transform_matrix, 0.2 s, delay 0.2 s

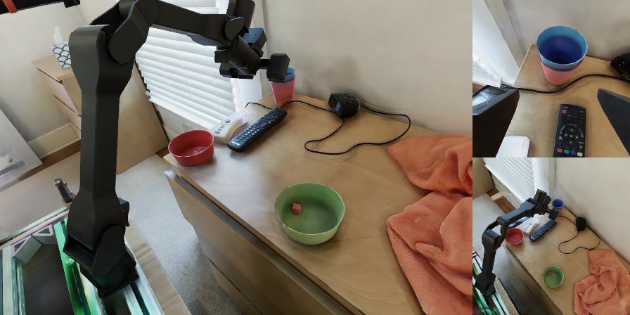R 523 237 126, 65 27 -71, 40 -92 1, 82. Camera 100 -363 430, 34 71 -61, 82 -54 -17
matrix: 0.648 0.401 0.647 0.523 0.294 -0.916 0.274 0.237 0.702 0.013 -0.712 0.126; gripper: 0.082

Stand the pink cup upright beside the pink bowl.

matrix: 0.629 0.399 0.667 0.539 0.276 -0.917 0.288 0.237 0.727 0.003 -0.687 0.126; gripper: 0.086
